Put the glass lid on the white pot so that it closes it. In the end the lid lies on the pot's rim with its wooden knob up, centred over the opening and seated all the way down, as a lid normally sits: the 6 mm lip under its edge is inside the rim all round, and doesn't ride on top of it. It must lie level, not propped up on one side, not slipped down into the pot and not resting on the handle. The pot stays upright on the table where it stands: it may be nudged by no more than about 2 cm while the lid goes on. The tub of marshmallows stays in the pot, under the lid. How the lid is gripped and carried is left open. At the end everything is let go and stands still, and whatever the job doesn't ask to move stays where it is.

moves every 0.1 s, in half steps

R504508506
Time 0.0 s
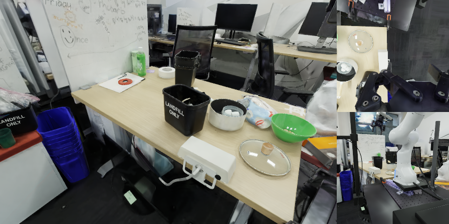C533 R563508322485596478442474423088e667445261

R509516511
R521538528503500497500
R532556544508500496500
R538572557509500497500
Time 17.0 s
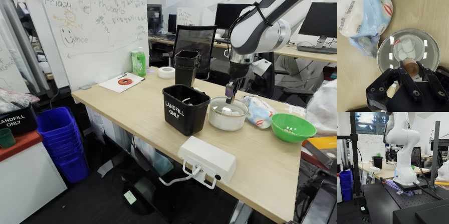C533 R573587414500600499439499420037e613455325

R501514503
R502510501
R503504499
R503504499
R503504499
R503504499
R503504499
R503504499
R503504499
R503504499
R503504499
R503504499
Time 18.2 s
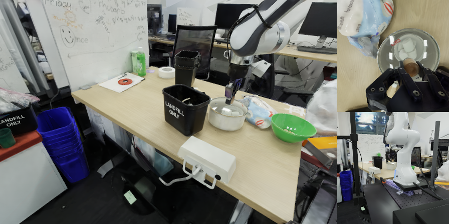C533 R573588415500600500440500420037e613455325

R503504499500500500540
R503504499500500500540
R503504499500500500540
R500496500500500500540
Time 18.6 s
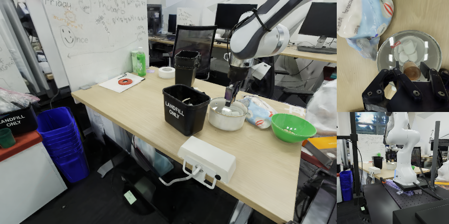C533 R574590414501600499440500420060e613456326

R495478503502500501533
R495462503501500503523
R495438503501500503514
R496414501
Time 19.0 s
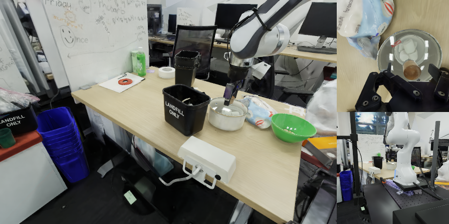C533 R573588415500600500440500420088e613455325

R499386497
R502366492
R503364490
R506372489
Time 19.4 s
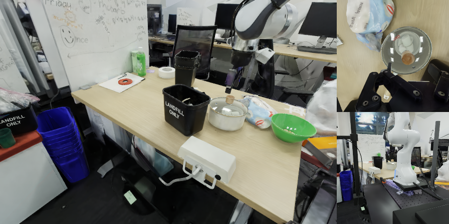C533 R572574416497600501440499420088e617451320

R508400488497500495500
R510426489496502492500
R510454489496502492500
R509470492497502491500
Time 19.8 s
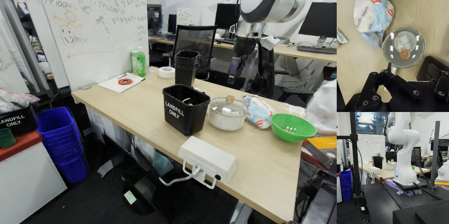C533 R572565415497600501440498420088e620448317

R509478492499502491500
R506480494498502493500
R506480494498504493500
R506480494498504493500
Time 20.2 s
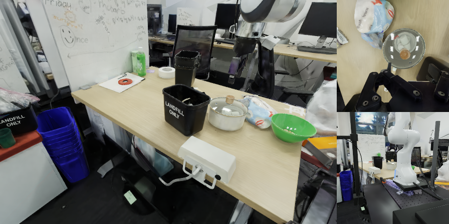C533 R573564415498600500440499420088e620448316

R506480496498504493500
R503482497
R501488498
R503496499
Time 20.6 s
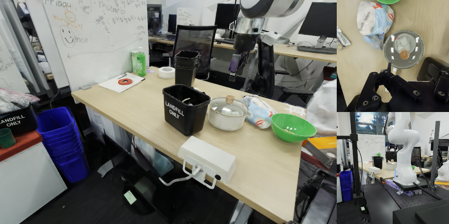C533 R573562415500600500439500421088e620447316

hold
R503504499
R500504500
R500504500
R500504500
R500504500
R500504500
R500504500
R498504499
R498504499
R498504499
R498504499
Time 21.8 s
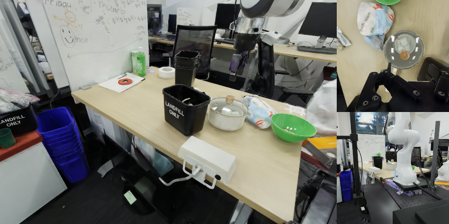C533 R573562415501600499439500421088e620447316

hold
hold
hold
hold
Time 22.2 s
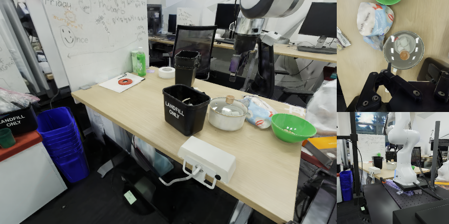C533 R573562415501600499439500421088e620448316

hold
hold
hold
hold
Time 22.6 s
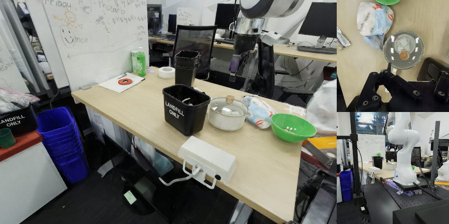C533 R573562415501600499439500421088e620448316

done
